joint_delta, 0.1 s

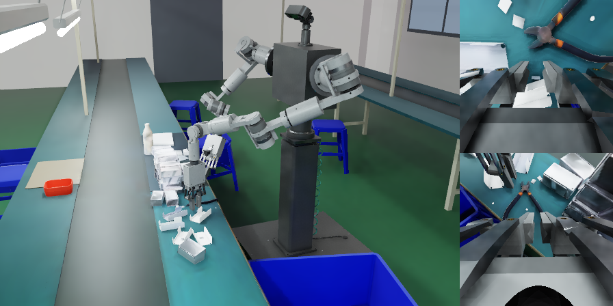R joints 127 -72 -133 -104 24 79 35, 399 -114 94, 46 34 -82, 58 -81 -1, 9. L joints 23 108 -13 -22 -68 70 11, 485 46 24, 0 -1 -100, -93 -38 0, 23. Camera 924 1745 915, -31 -89 -34, -94 33 0

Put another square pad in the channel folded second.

R500500500500500500500499 L501498500495501500498501
